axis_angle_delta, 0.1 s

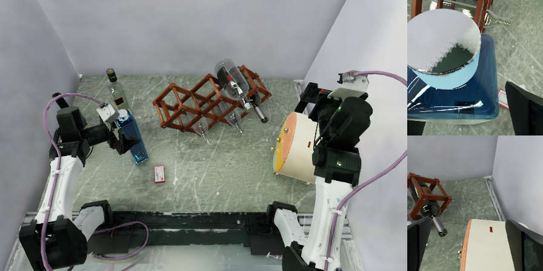R 262 -365 422, 97 -22 -11, -22 -98 -1, 87. L 268 210 220, 55 -79 -26, -81 -58 4, 86. Camera -191 -10 947, 52 -4 -85, 0 -100 4

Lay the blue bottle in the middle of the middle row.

right position: 0.0 0.0 0.0; rotation: -0.22 -0.49 -0.84 0.1
left position: 0.9 0.5 0.0; rotation: 0.48 -0.50 0.72 2.3; gripper: 4.5
